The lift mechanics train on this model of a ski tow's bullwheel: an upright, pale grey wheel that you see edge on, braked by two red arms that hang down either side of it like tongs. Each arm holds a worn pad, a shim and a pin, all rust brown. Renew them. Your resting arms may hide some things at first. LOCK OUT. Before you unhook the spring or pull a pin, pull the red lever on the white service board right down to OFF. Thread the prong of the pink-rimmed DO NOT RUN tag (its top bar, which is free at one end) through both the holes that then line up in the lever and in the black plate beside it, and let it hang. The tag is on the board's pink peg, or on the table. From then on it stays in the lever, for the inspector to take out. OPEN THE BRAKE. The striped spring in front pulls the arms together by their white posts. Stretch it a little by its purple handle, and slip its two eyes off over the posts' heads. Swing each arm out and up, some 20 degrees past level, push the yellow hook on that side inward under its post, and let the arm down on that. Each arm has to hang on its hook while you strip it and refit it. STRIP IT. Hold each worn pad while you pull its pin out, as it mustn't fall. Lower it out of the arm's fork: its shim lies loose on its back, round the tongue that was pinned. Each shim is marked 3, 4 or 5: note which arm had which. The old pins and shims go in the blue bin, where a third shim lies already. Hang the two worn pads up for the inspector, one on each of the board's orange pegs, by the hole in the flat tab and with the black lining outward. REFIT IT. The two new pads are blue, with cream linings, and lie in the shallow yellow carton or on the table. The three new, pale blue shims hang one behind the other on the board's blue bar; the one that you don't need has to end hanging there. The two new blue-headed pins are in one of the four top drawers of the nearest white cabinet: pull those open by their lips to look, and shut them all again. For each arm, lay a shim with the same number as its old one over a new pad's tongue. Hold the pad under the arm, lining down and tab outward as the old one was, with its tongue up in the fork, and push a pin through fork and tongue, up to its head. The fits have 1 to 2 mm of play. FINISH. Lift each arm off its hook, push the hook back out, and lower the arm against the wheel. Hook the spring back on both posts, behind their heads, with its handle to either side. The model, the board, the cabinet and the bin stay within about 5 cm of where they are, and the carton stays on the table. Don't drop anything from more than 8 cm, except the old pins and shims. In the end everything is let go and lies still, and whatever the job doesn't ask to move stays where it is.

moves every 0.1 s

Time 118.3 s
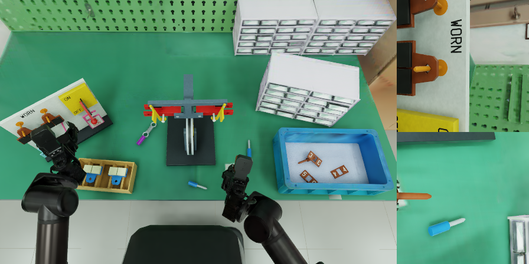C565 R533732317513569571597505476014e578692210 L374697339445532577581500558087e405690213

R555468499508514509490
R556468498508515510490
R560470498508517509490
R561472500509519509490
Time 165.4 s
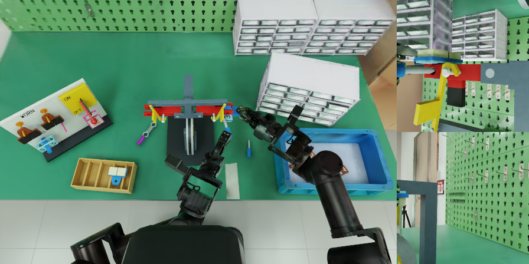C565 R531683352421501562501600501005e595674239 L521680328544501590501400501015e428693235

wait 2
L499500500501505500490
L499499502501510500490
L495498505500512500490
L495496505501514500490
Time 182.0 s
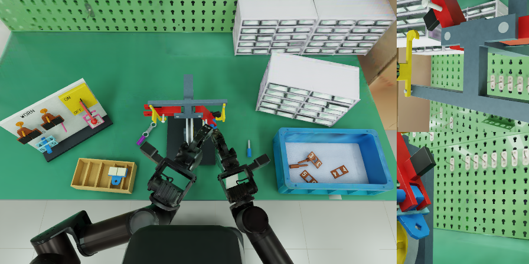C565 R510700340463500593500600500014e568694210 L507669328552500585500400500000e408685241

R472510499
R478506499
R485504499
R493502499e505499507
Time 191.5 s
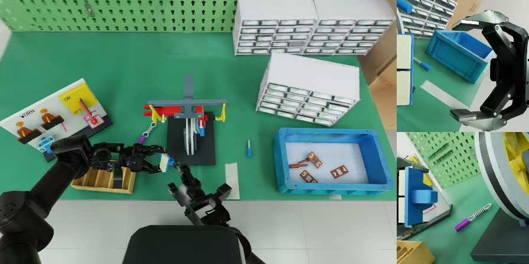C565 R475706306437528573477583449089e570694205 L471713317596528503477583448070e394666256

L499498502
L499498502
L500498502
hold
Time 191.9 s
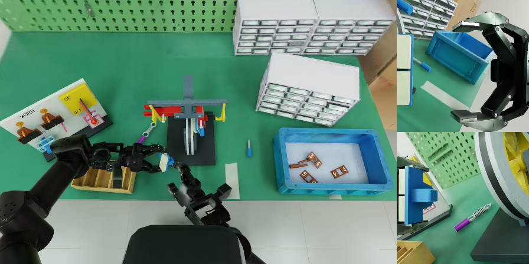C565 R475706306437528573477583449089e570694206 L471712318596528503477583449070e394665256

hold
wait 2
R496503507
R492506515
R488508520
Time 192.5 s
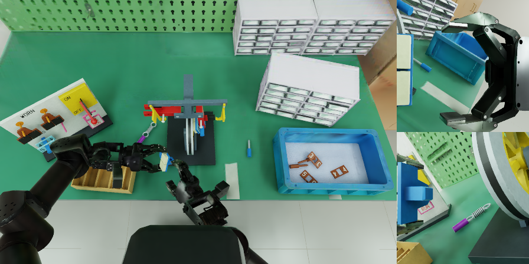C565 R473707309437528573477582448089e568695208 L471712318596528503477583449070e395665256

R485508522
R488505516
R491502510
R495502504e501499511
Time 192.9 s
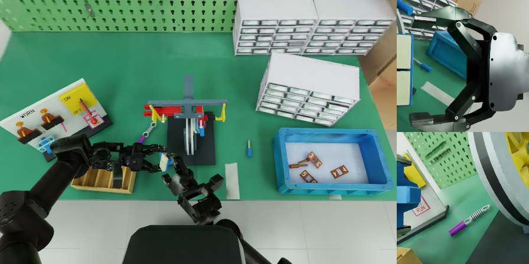C565 R469709315437528573477583449089e564695213 L471712318596528503477583449070e395665256

R498501501e504499508
hold
hold
hold
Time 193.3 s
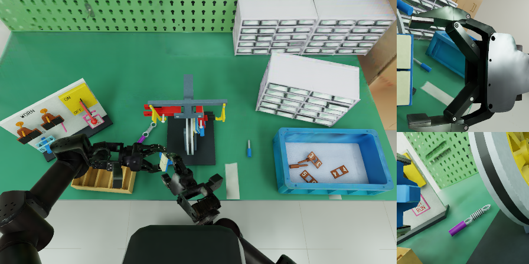C565 R468709315437528573477583449089e565695215 L471712318596528503477583449070e395665256

R500500500500500501460
R500500500500500501460
R500501501500500500460
R501501501500500500460
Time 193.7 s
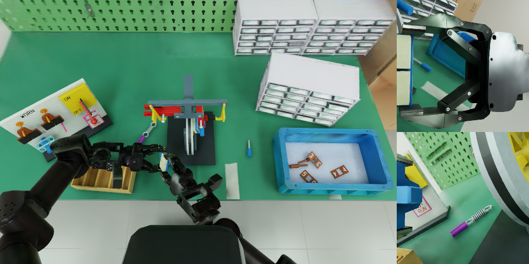C565 R468709315437527573476582449070e565695215 L470712318596528503477583449070e395665256

R501501500500500500460
R501501500500500500460
hold
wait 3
L500500500500500500520
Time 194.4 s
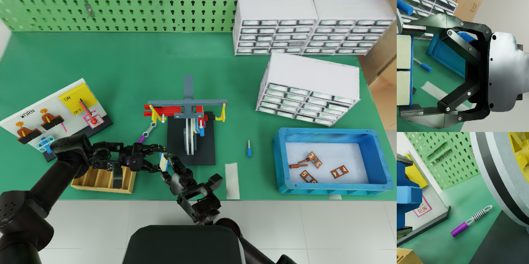C565 R468709315437527573476583449070e565695215 L471712318596528503477583449070e395665256

L500500500500500500520
L500500500500500500517
R498498500 L499501500500500501505
R498498501 L499501500
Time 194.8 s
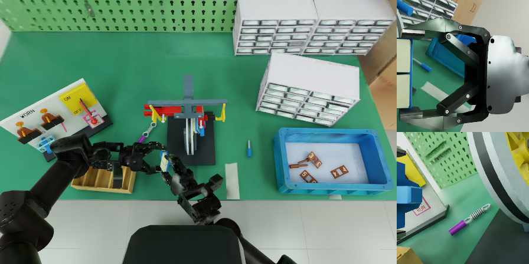C565 R469710315437527573476582449070e565695215 L471712318596528504477583449089e394665256

R499498500 L500501499
R499498500 L500500499
R499498500 L489498499
L478495499
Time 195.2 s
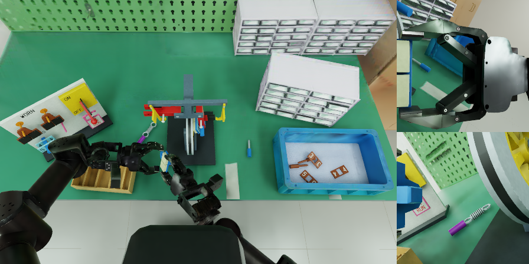C565 R469710315437527573476582449070e565695215 L468711317596528503477583449089e393665255

L457495502498492496500
L443495503496484492500
L440506503493474488500
L446510503493469484500
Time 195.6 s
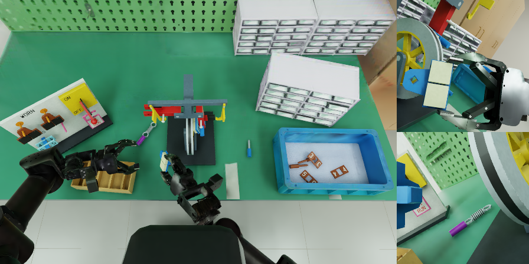C565 R468710315437527573476582449070e565695215 L447709321594514530507582442089e385664245

L449515499492469483500
L449514499491469483500
L449515499491469483500
L450515498491469483500
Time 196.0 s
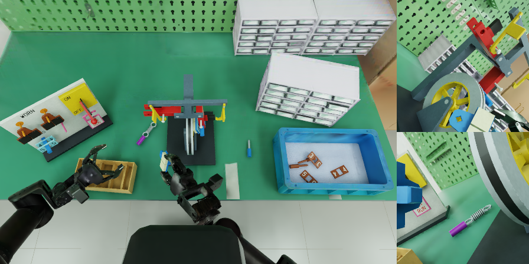C565 R468709315437527573476582449070e565695215 L424712323571496570554567450089e379666229

L451515498491469483500
L452514498491469483500
L452514498491469483500
L453513498492470483500
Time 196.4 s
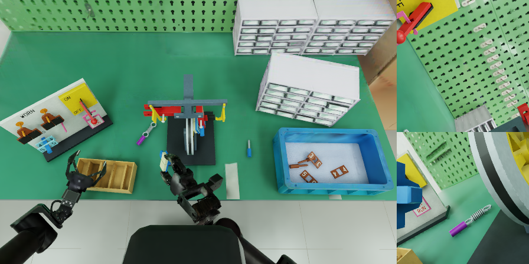C565 R468709315437527573476582449070e565695215 L402716325528492596587544479089e376666219

L453513499492470483500e499502480
L453512500492469483500e500502483
L453510500493469482500
L455509501493470482500
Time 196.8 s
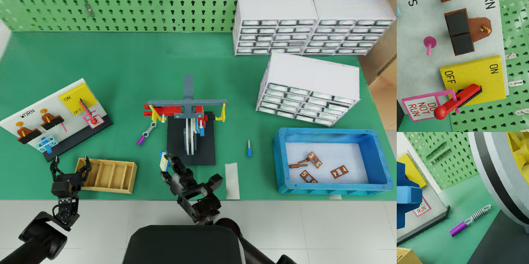C565 R468709315437527573476582449070e565695215 L379721325479502598596519520089e376666214

L458508502494472484500
L462506503495474485500
L472505503496481489500
L482500504498487492500
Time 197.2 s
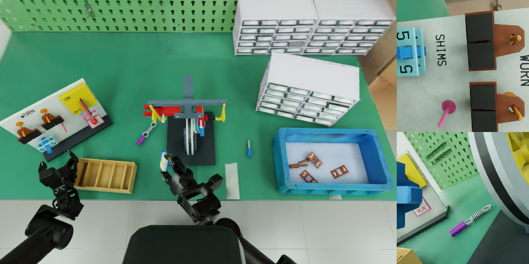C565 R468709315437527573476582449070e565695215 L365724326451514586587505549089e376667215

L485501503498489493500
L487501503498491494500
L494500502499495497500
L500498502
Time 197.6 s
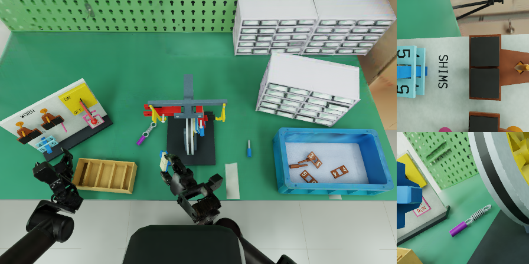C565 R468709315437527573476582449070e565695215 L359725326441521578580500560089e377667216

L503499501
L502499501
L502499501
L502499501
hold
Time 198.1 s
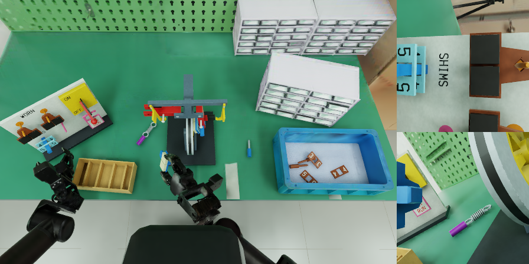C565 R468709315437527573476582449070e565695215 L359725326441521578580500560089e377667216

hold
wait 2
L494503508500500500490
L488505516500500501490
L482506522501499501493
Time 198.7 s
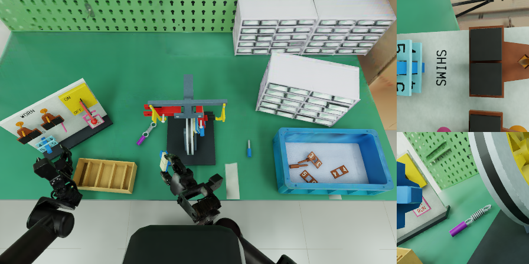C565 R468709315437527573476582449070e565695215 L357726331442520579580501559080e378669218

L480506525
L484505518
L489502511
L495502505
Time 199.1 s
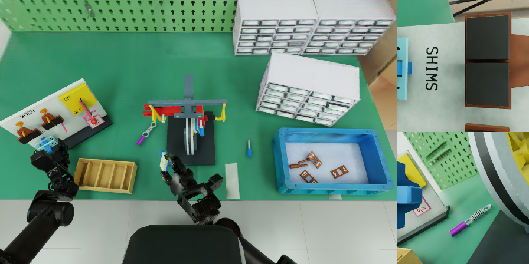C565 R468709315437527573476582449070e565695215 L352727337441519578580500560079e382672223

L498501501
hold
L500502499
L500502499
L500502499
L499502499
hold
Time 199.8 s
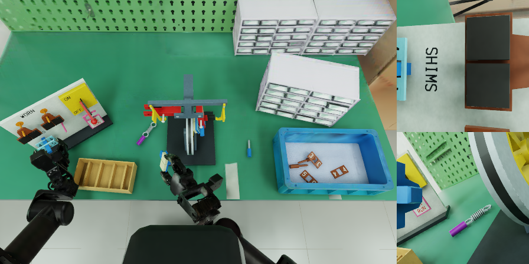C565 R468709315437527573476582449070e565695215 L351728337441519578580500560079e382672223

hold
hold
L500500500500500500460
L500500500500500500460
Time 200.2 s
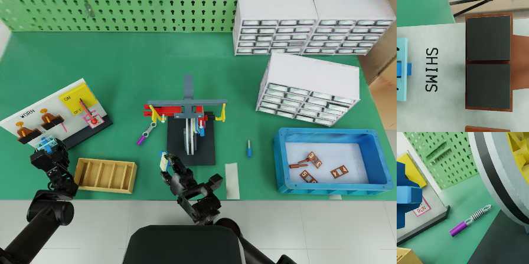C565 R468709315437527573476582449070e565695215 L351728337441519578580500560067e382672223

L500500500500500500460
L500500500500500500460
L500500500500500500460
L500500500500500500460
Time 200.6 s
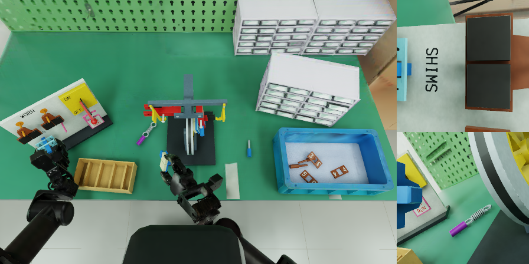C565 R468709315437527573476582449070e565695215 L351728337441519578580500560066e382672223

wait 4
R502500497506499499490 L500495500
R505499494513497497490 L500490500
R510504488523495494490 L501489499
R513504484532493492490 L503493497
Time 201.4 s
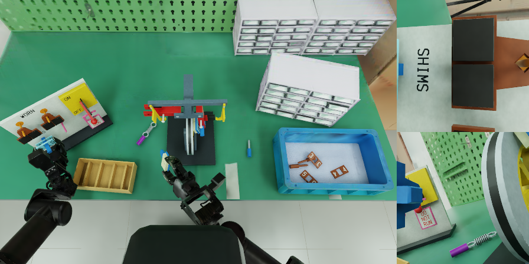C565 R470706312434508575481595473070e571693215 L351725337441519578580500560066e380670222

R513508482534492490490 L509497489
R512507484534492489490 L513498483499500499490
R510506487534492489490 L516500481
R510505488534493488490 L516500481
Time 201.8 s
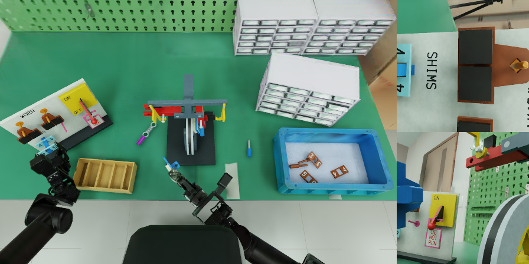C565 R474706306426483566493598518070e579691218 L355724331440520578579500561066e378668219

R508505491535494487490 L517500479
R507505492535494487490 L517500478499501500490
R505506496534495486490 L522500479498501497490
R504505498534496485490e492501511 L525498480499501495490
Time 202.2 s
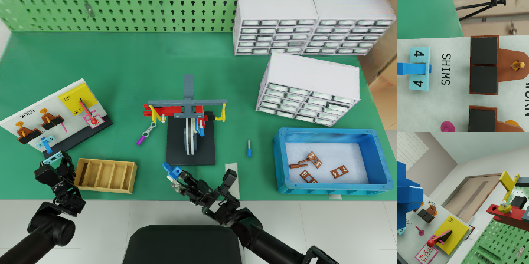C565 R477707302417468545507575565070e579689224 L362724323441522577579499561066e375665214

R501504500534497484490e490501511 L541493483499501487490
R502504504533499484490 L555490484497501479490
R500504505533499484490 L565484487498502476490
R498504506534500483490 L566483487498502475490e498497491
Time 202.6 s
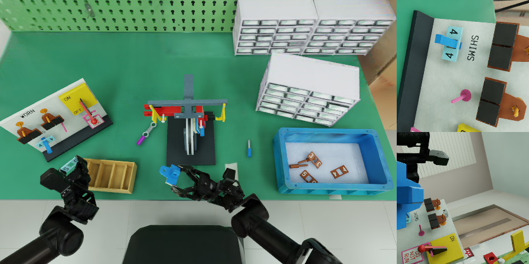C565 R476708302407473524517524596070e575689230 L385720316451542577576477561066e372661211

R496505507533501482490 L566484486498501474490e502503490
R496505510533501482490 L565483485498500474490
R494505512533502482490 L566483486498501474490
R493504514532504483490 L566482486498501475490
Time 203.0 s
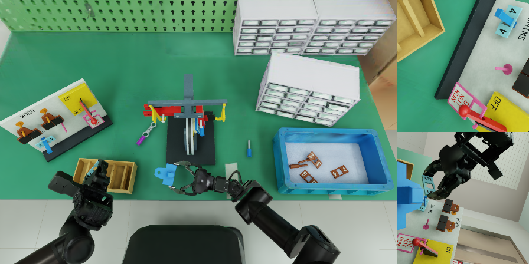C565 R473711304402489516519470594070e574687238 L412714310470560575563453562066e375664208

R493503515530505484490 L565482486498501475490
R493503517528505484490 L566482487498501474490
R494501515523505487490 L566481486498500474490e528531490
R496499513519504490490e502499501 L566481486498500474490e534534489
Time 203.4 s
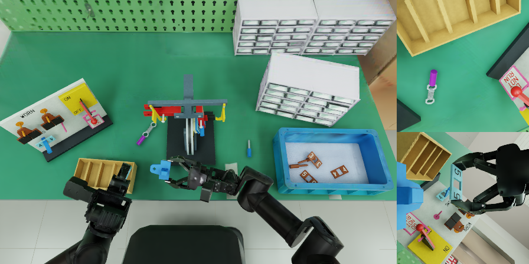C565 R469713310402504521514434574070e575685243 L439707304495569572542436564066e384675205

R498501508512503493490e500501498 L565482486498500474490
R499499506507503497490 L565483486498501474490
R499500501503501498490 L558486490498501477490
L549490495498500480490
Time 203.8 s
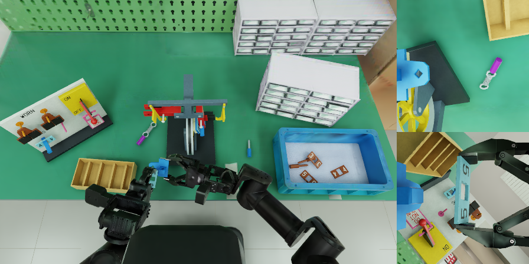C565 R468712312403506524512426567070e575685242 L463702299519569570518428567066e398686203

R502501500 L532501506499500487490
R502502500 L517511515500500494490
R502502501 L506512515
L502508512
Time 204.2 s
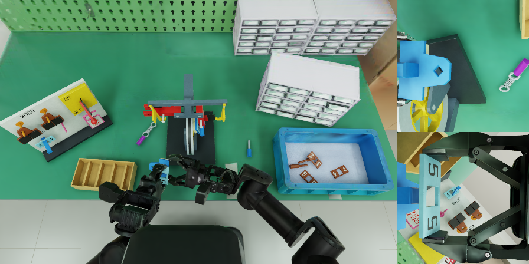C565 R469712312403507524512427567070e575685242 L470706303525568569511427567066e404689204

L500503507
L499500503
hold
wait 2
L498501502
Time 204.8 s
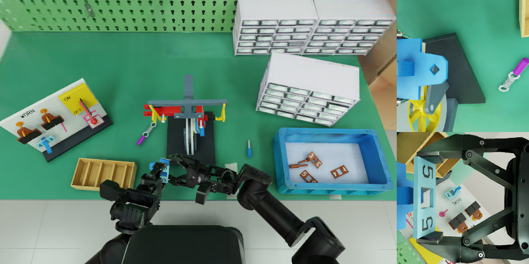C565 R469713312403507524512427567070e575685242 L470706304525567569511427567066e404689205

L496502503501501500490
L496503503
L497505503
L499506504
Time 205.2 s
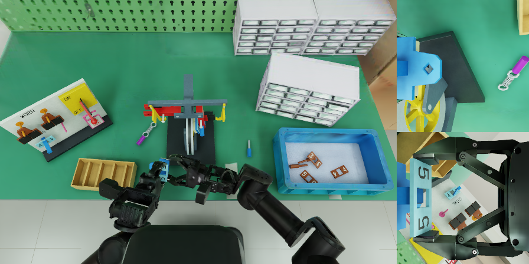C565 R469713312403507524512427567070e575685242 L469708306526567570512426567066e403689205

L499505505
L500503506
L500503506
L500504506
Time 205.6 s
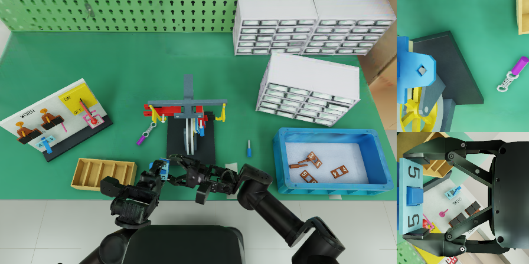C565 R469713312403507524512427567070e575685242 L469710308526567570512426567066e403689206

L500502504
hold
hold
hold
hold
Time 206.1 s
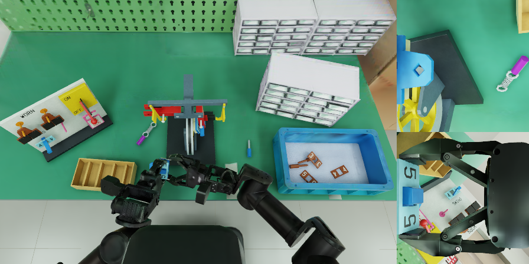C565 R469713312403507524512427567070e575685242 L469710308526567570512426567066e403689207

L500500500500500500517
L500500500500500500517
L500500500500500500514
L500500500500500500505
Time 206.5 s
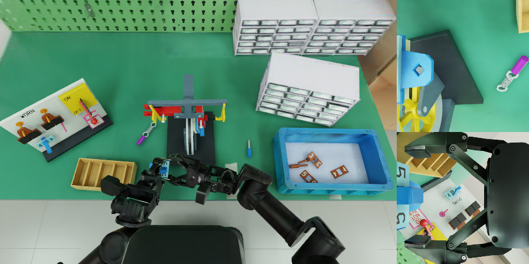C565 R469713312403507524512427567070e575685242 L469710308526567570512426566081e403689207

hold
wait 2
L498494493
L495487486
L490484486504506496500
